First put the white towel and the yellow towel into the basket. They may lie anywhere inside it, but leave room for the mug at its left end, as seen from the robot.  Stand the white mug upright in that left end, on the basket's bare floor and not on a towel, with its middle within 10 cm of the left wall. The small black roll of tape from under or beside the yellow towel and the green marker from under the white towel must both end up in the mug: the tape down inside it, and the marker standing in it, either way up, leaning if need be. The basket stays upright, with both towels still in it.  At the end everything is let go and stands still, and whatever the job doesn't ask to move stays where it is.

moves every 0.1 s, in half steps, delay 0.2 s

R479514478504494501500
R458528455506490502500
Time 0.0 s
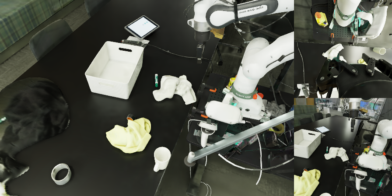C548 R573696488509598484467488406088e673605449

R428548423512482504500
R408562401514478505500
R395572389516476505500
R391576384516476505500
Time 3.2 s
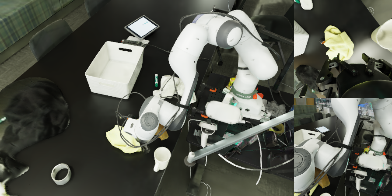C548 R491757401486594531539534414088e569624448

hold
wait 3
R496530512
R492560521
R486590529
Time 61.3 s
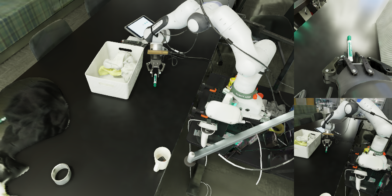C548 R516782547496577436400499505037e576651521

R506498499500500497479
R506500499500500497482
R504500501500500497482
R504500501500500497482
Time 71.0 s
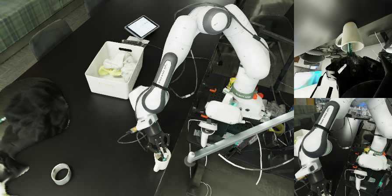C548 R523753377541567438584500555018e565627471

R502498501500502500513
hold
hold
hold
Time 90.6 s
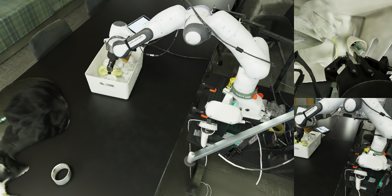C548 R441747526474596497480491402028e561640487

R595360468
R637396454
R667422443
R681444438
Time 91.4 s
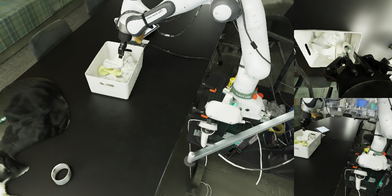C548 R463713519476597495479490403028e583610480

R562488479504500505500
R533496489504500505500
R514502495504500505500
R507504497505500504500
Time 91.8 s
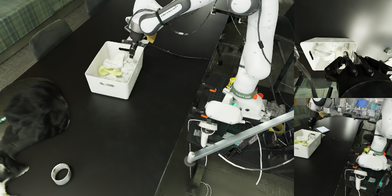C548 R480709513477597495479490403028e597600476

R501502498505500504500
hold
R501496498
R503496500
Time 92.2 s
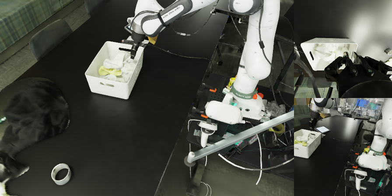C548 R481710513476597496479491403028e598599476

R502496501
hold
hold
hold
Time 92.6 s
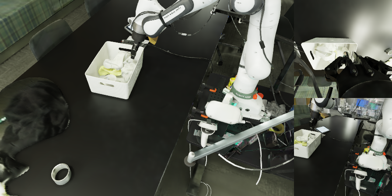C548 R481709513475597497479492402028e599599476

hold
R499502502500500500540
R499502502500500500540
R499502502500500500540
R499502502500500500540
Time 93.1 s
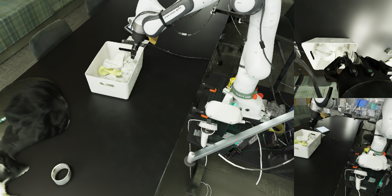C548 R481709513475597497479492403036e599599476

R497502500500500500538
R497502500500500500529
R497502500500500500520
R498502499500500500510
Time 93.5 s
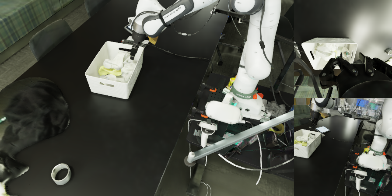C548 R481709513475597497479492403069e599599476

hold
hold
hold
hold
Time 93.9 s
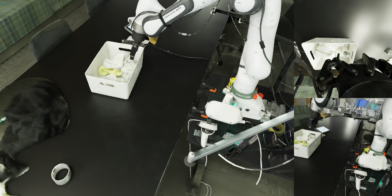C548 R481709513475597497479492403088e599599476

hold
hold
hold
hold
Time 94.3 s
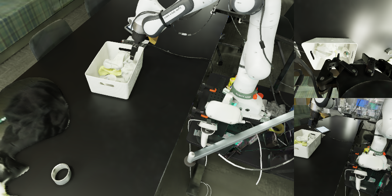C548 R481709513475597497479492403088e599599476

hold
hold
hold
hold
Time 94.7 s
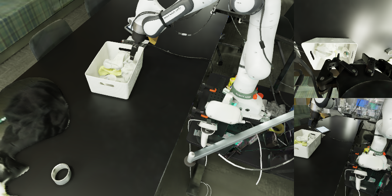C548 R481709513475597497479492403088e599599476

hold
hold
hold
hold
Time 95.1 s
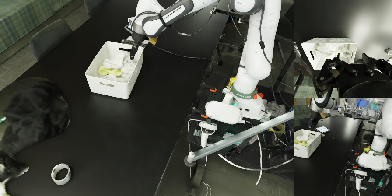C548 R481709513475597497479492403088e599599476

done
